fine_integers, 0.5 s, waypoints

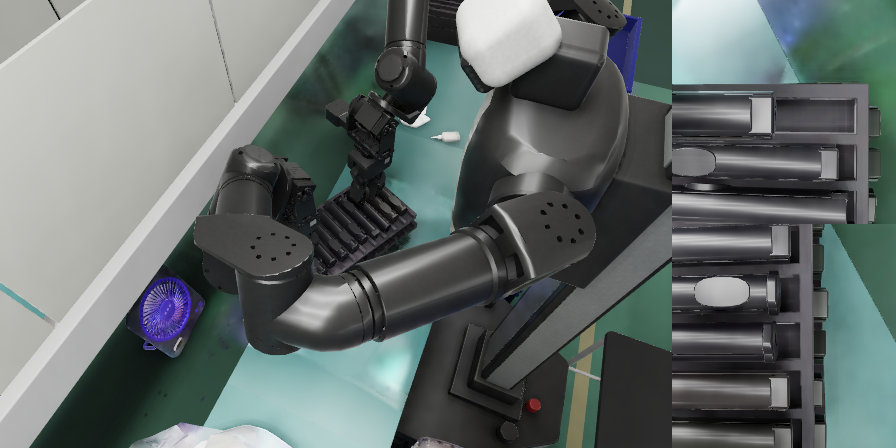R 284 -37 185, 0 0 -100, -47 -88 0, 26. L 354 175 202, 0 0 -100, -47 -88 0, 26. Camera 94 573 1024, 23 -51 -83, -92 -39 -1
28417,-3688,18490,-30460,7658,28,2622,35413,17547,20163,30441,-7606,-66,2553

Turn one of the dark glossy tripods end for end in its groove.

28865,-2739,17953,-30458,7638,23,2610,37514,16481,17801,30453,-7617,-71,1232
